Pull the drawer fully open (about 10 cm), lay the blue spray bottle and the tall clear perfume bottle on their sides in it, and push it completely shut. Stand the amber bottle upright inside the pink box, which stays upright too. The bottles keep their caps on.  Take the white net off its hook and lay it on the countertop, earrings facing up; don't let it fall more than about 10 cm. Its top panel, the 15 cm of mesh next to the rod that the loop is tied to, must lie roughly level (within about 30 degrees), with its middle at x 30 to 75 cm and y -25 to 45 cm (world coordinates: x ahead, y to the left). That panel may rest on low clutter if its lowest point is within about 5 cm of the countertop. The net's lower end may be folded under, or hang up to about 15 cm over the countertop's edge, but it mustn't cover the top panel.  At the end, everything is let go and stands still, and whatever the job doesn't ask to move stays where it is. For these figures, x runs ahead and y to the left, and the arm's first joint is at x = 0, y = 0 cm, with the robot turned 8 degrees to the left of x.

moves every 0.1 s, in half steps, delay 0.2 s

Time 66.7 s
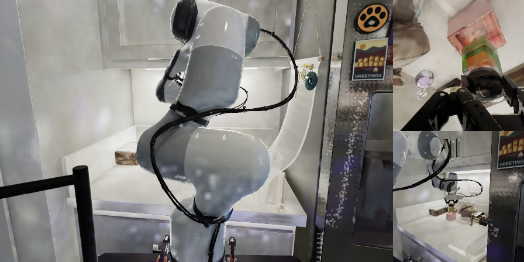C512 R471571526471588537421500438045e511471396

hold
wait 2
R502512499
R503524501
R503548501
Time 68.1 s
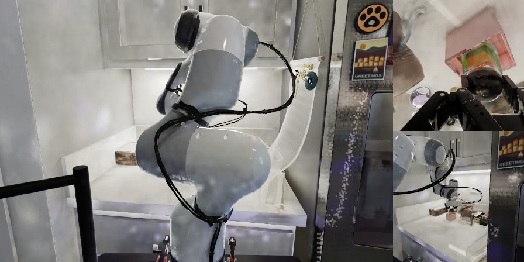C512 R471585527470588536421498439045e512476402

R505508497
R505508497
R504508495
R503508496
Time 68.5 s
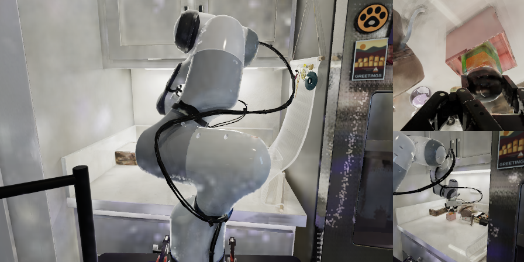C512 R471585527471588537421500438045e512477402

R502508495
R502508495
R502508495
R502508495
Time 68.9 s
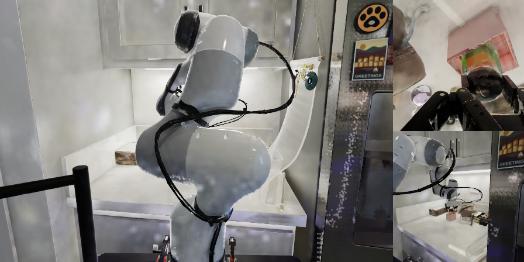C512 R471585527471588538421501438045e512477402

R502508495
R502508495
R502506495498500501519
R502506495498500501519
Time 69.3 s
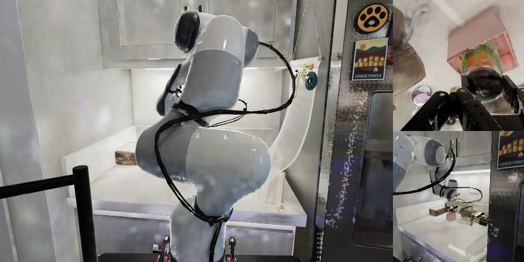C512 R471585527472588538421501438045e512477402

R502506495498500501519
R500504496498500501513
R498502496
R497498499
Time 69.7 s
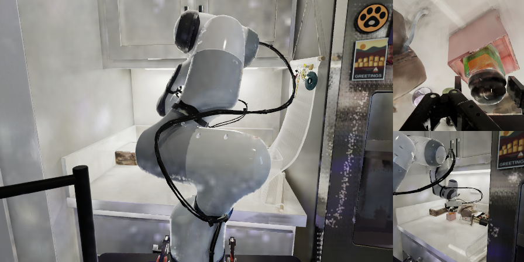C512 R472586526472588537421501439064e512477402

R498490505
R499486507
R499486507
R499486507
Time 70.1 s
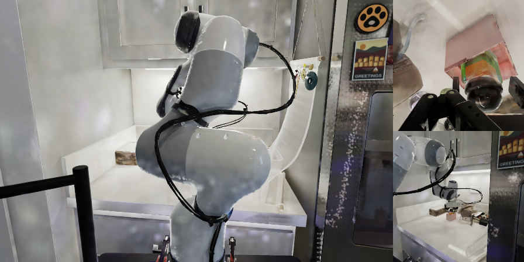C512 R471588526472589536421500439064e512477403

R498488505
R498492501
R497496499
hold
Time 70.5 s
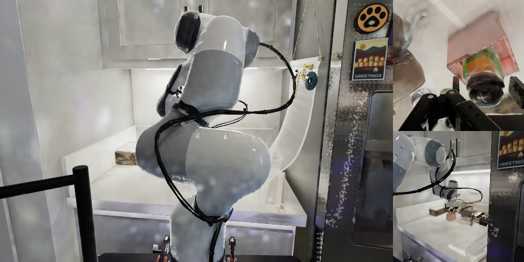C512 R471586527471588537421500439064e512477402

R499486489
R499474482
R507440462499504498500
R512412439500506496500
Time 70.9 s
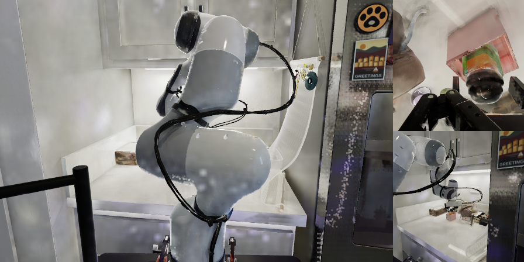C512 R471585527471588538421501439064e512476402

R541390412502522487500
R568378390506536481500
R593376374508548473500
R611376365512556468500
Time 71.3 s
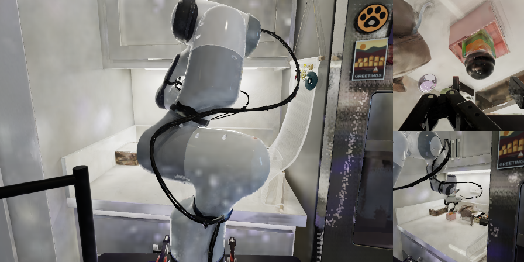C512 R473573524475587542418504442064e510470393

R622376365517560464500
R622376365519560464500
R620376369520560466500
R622378368519562467500
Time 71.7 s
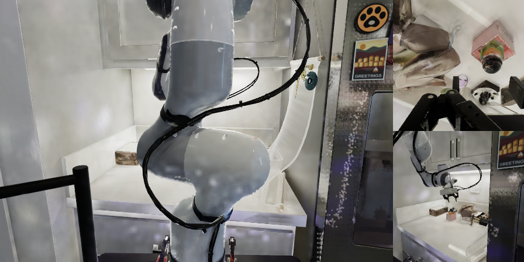C512 R487554509499586551408520465064e499458369

R623376371518562465500
R620376373519562464500
R616376375519562464500
R615376376519562464500e390554382
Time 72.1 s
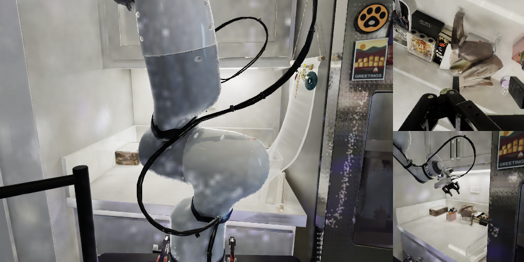C512 R504535494528579555407536495064e485457345

R614376379519560464500e395560403
R611374382521560463500
R609374386521558463500
R608374389519560464500
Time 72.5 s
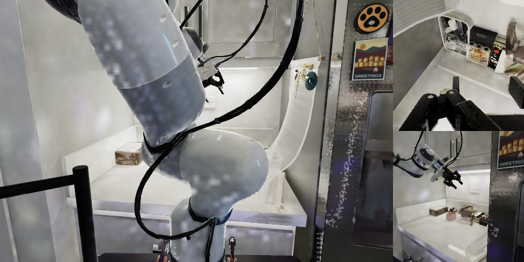C512 R524514475559565547420551530064e469464328

R606376390519558464500
R604372393519558464500
R602370399519558464500
R599366401519558464500
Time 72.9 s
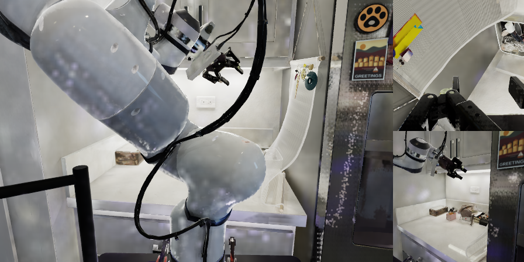C512 R538498460579551534439559554064e457472324

R598366403518558465500
R599366405519558467500
R592374414517554468500
R586382419516550471500
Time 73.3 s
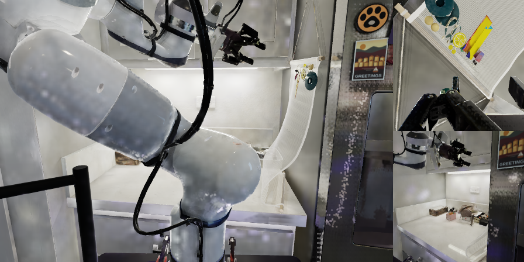C512 R557477442595531509473560575064e445479331

R564410442513538477500e492496568
R544432460509528484500e501492552
R521460484506516490500
R506478499503508496500
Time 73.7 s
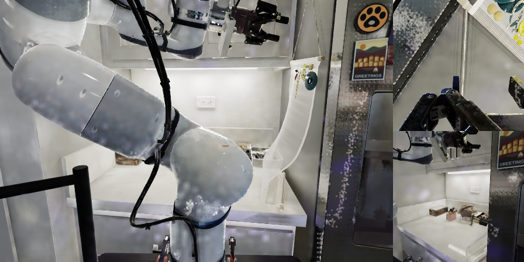C512 R568463431598520490497557582064e441481340

R499488507
R500492509
R500492509
R502494508
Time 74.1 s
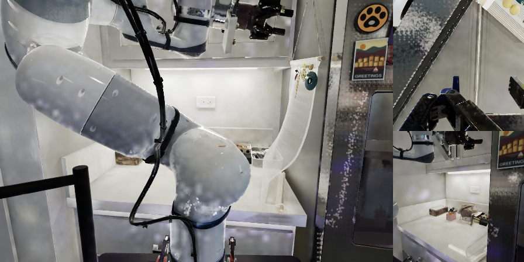C512 R569460429598517486502555583064e440481343

R503496510
R505498509
R504500507
R503500505
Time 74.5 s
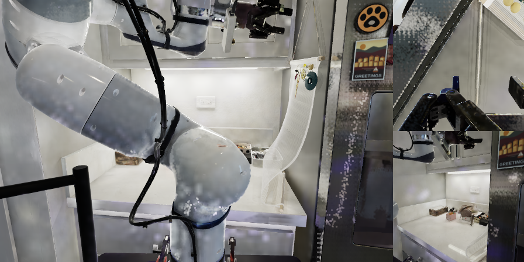C512 R569459430598517485503555583064e441481343

hold
hold
hold
hold
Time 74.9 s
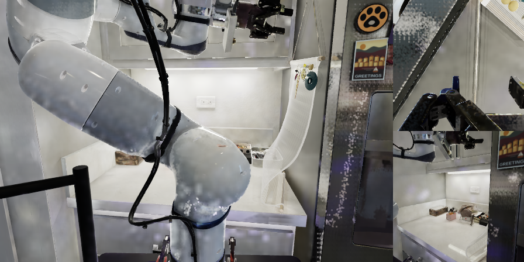C512 R570459431597517486502555583064e442479343

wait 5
R515502494502500499464
R530506493502500499464
R563514491500500500467
R593522490500498500476
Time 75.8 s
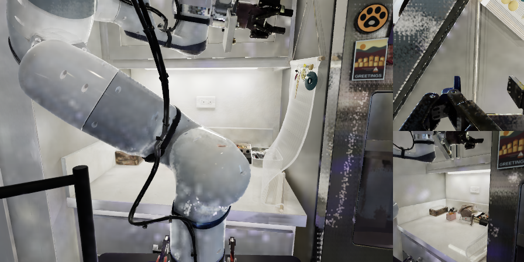C512 R570459430597517485503555583052e442479344

R605526493501496502485
R608528493501494502494
R583522498502494504500
R558518502502492504500
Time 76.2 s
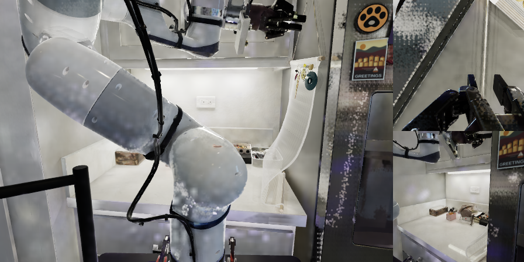C512 R583461428597516482506556583028e444477349

R531512506501492502500
R513506507503492501500
R506502506503492501500
R505502504503494501500
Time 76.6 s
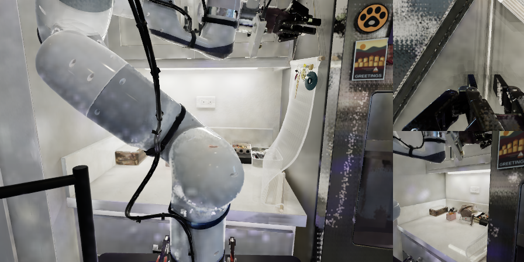C512 R589463427597517483505556583028e447474351

R505502504503494501500
R505502504503494501500
R505504502503494501500
R504506500
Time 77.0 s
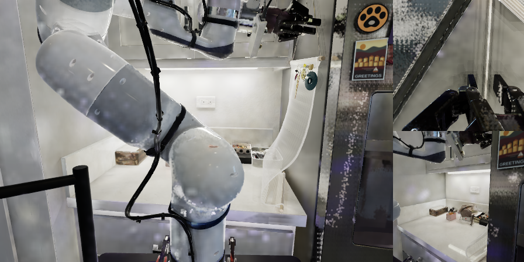C512 R589463428597517483505556583028e447474351

R502508499
R498506501
R496502502
hold
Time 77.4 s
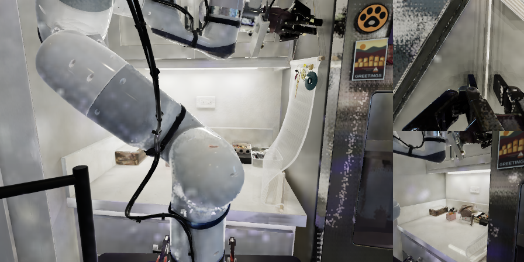C512 R590464428597517486503555584028e448474351

hold
hold
hold
R499500498500500500472
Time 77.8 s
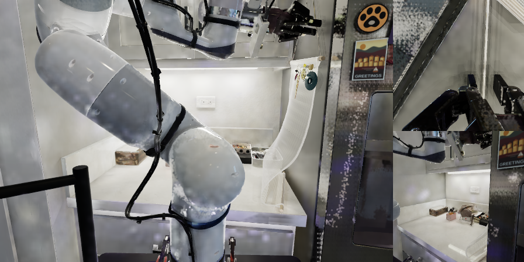C512 R590464428598517486502555584028e448474350

R499500498500500500472
R499500498500500500475
R499500498500500500485
R500500500497500499493
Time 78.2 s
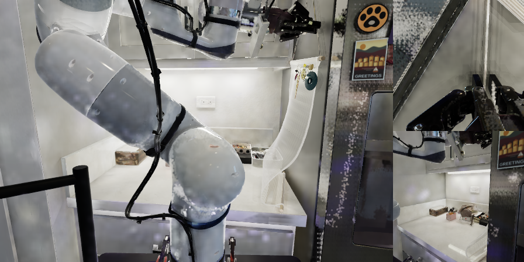C512 R590464428598517486502555584011e448474350

hold
hold
hold
hold
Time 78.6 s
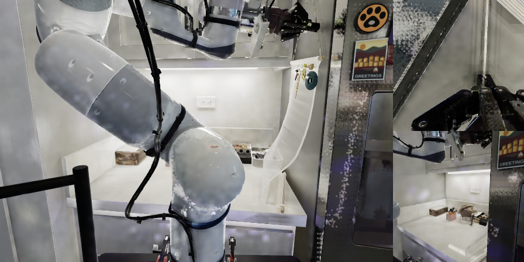C512 R590463428598517486502555583003e448474350

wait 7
R497492495
R497482490498502501497
R496470484496502500497
R494460481494502501497
R495460482
R494464485
